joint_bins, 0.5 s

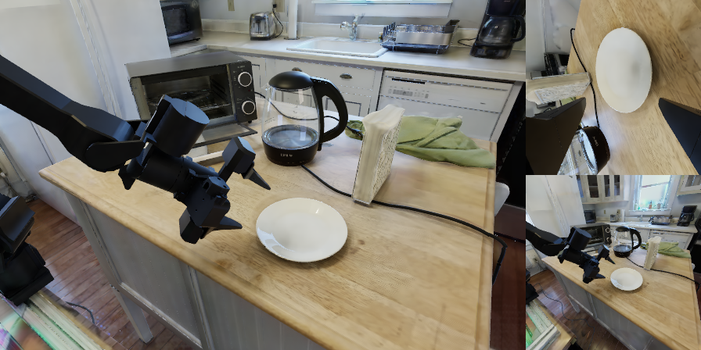R joints -51 86 40 7 -4 83, 266 -301 81, 55 -55 -62, -48 40 -78, 86. Camera -66 -533 408, 71 44 -55, 50 -86 -3

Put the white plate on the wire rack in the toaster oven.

125 133 126 134 129 133 255
